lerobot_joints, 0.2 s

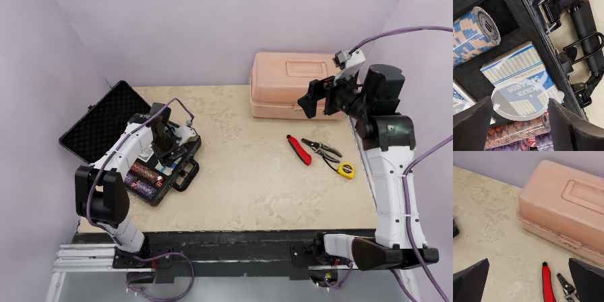R joints 0 77 98 -44 -23 -9, 374 -240 394, 85 39 -37, 42 -91 -1, 90. L joints -12 101 81 -58 7 48, 339 237 95, 14 -16 -98, -87 -50 -4, 61. Camera -83 7 925, 47 0 -88, -1 -100 -1
{"right_j1.pos": 0.1, "right_j2.pos": 77.4, "right_j3.pos": 98.5, "right_j4.pos": -43.5, "right_j5.pos": -22.5, "right_j6.pos": -9.1, "right_grip.pos": 100, "left_j1.pos": -12.0, "left_j2.pos": 101.3, "left_j3.pos": 80.6, "left_j4.pos": -58.3, "left_j5.pos": 6.7, "left_j6.pos": 47.7, "left_grip.pos": 67}

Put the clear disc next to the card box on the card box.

{"right_j1.pos": 0.1, "right_j2.pos": 77.4, "right_j3.pos": 98.5, "right_j4.pos": -43.5, "right_j5.pos": -22.5, "right_j6.pos": -9.1, "right_grip.pos": 100, "left_j1.pos": -12.0, "left_j2.pos": 103.1, "left_j3.pos": 80.9, "left_j4.pos": -58.5, "left_j5.pos": 6.6, "left_j6.pos": 47.6, "left_grip.pos": 22}
